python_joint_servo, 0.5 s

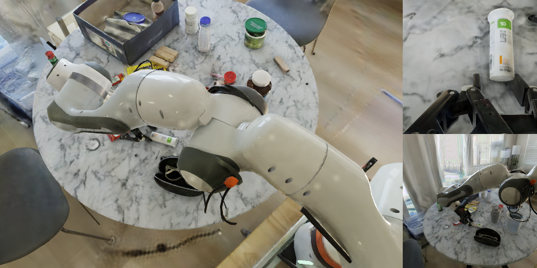R joints 19 71 -1 -45 -10 78 -14, 593 142 14, -53 -37 -76, -55 84 -3, 44. Camera 163 288 844, 34 -29 -89, -65 -76 0
arm.servo_j([0.327, 1.246, -0.012, -0.784, -0.178, 1.359, -0.239])
arm.gripper.move(0.044)

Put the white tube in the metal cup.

arm.servo_j([0.299, 1.130, 0.003, -1.013, -0.135, 1.471, -0.201])
